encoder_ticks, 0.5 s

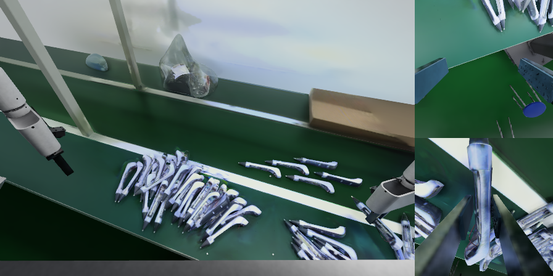R joints -2 30 -21 -87 93 74 11, 311 -546 68, -12 -1 -99, 27 -96 -3, 21. L joints -142 -65 123 -106 -64 131 -16, 411 430 237, -6 -3 -100, -63 -78 6, 94. Torso joints 170. Base. Camera 59 0 709, 69 -1 -72, 0 -100 1
2027,2387,1810,1053,3107,2888,2168,21,431,1311,3449,837,1320,3544,1867,94,170,0,0,2048

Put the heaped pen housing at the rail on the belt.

2021,2396,1824,1111,3107,2886,1964,0,431,1311,3449,837,1320,3544,1867,94,170,0,0,2048
